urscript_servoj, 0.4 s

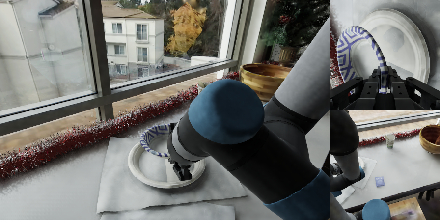R joints -163 -73 147 -193 -117 -231, 405 144 75, 56 -31 -77, -67 39 -64, 10. Camera 157 420 390, 64 -63 -45, -69 -72 3
servoj([-2.8489, -1.2783, 2.5633, -3.3760, -2.0440, -4.0242])
rq_move(224)

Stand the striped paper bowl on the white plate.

servoj([-2.8508, -1.1822, 2.5684, -3.4773, -2.0440, -4.0249])
